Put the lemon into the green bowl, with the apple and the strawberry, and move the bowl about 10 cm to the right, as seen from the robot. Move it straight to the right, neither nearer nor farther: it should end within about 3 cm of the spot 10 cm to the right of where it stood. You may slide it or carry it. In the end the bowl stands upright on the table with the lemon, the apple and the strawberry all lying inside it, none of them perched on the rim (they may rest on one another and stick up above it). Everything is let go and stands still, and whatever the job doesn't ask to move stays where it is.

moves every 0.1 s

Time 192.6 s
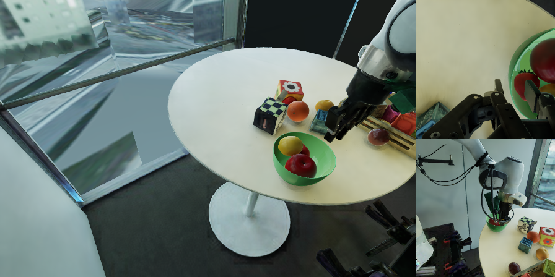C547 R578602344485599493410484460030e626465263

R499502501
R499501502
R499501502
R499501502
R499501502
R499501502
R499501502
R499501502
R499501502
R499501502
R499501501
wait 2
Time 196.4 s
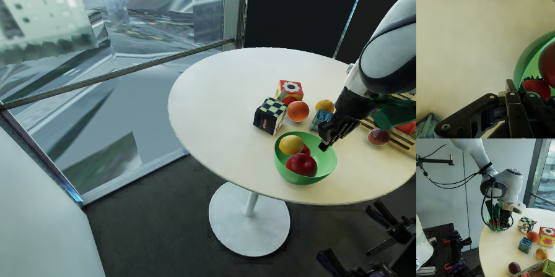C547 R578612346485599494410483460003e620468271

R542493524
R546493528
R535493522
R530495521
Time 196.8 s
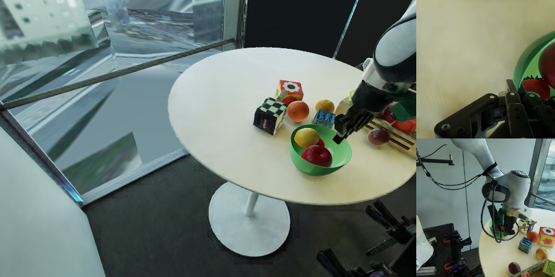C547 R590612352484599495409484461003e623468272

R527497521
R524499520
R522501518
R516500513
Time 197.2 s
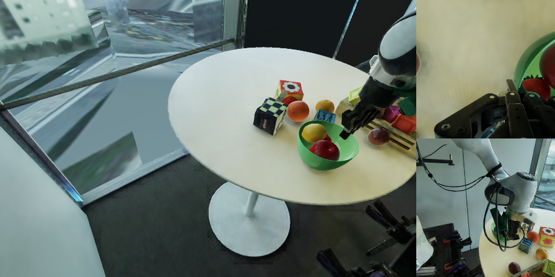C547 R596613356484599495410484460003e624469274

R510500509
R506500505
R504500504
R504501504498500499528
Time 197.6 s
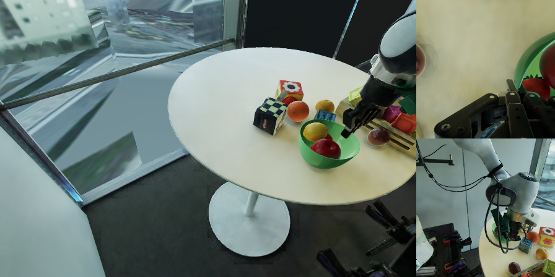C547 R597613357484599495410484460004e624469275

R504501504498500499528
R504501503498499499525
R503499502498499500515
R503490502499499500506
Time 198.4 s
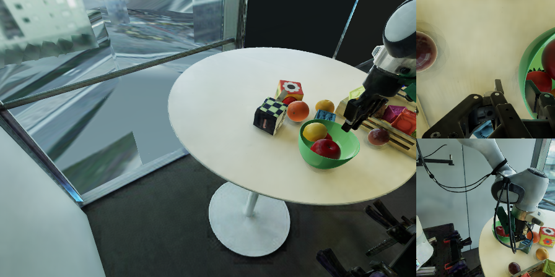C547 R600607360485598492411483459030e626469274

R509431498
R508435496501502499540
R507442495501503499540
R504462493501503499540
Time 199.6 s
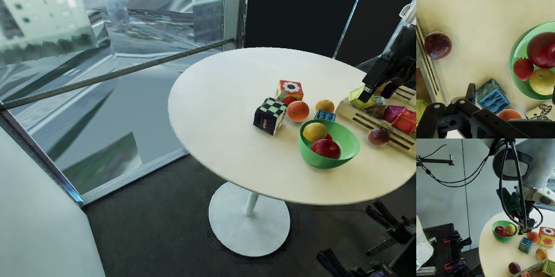C547 R603586361485599492410483460087e632464262

R497497496
R498498498
hold
hold
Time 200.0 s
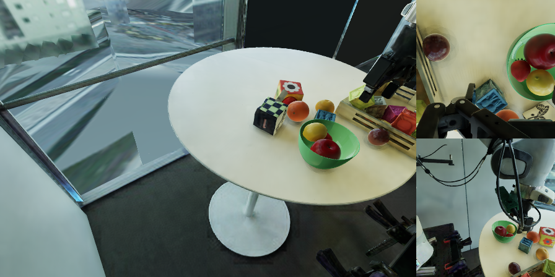C547 R602585360485599493410483460087e632464261

R500501502
R500502502
R500502502
R500502502
R500501503
R500501503
R500501503
R500501502
R500502502
R500502501
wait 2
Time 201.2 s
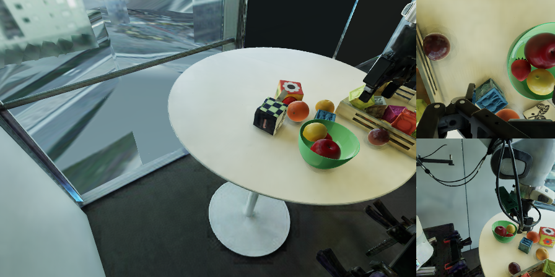C547 R602585360485599493410484460087e632464261

hold
hold
hold
hold
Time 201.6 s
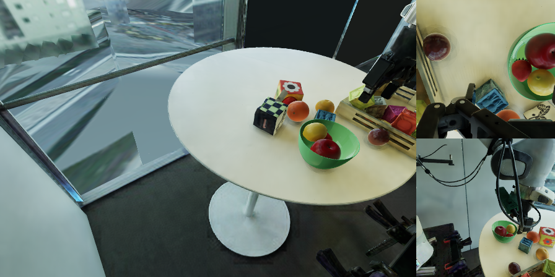C547 R602586360485599493410484460087e632464261

hold
hold
hold
hold
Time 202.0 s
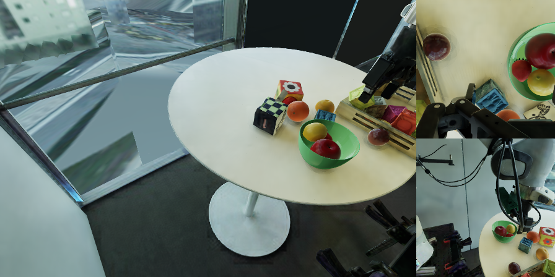C547 R602586360485599493410484460087e632464261

hold
hold
hold
hold
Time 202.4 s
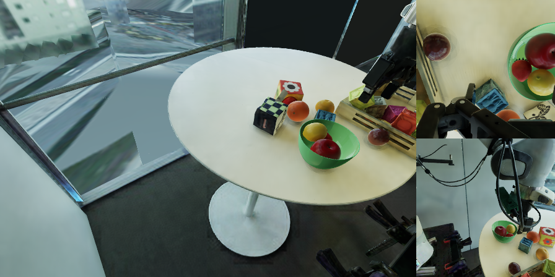C547 R602586360485599493410484460087e632464261

hold
hold
hold
hold
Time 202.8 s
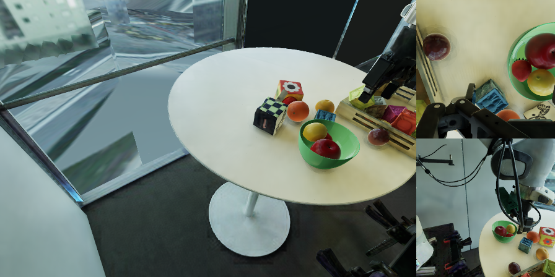C547 R602586360485599493410484460087e632464261

done
